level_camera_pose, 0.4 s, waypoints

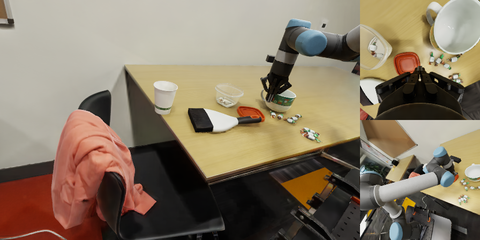R 439 330 837, 0 100 -2, 100 0 -9, 1. Camera 421, 8 51 86, 99 -16 0
R610582459500600498600500491001

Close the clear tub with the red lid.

R610584455500600500600500506000
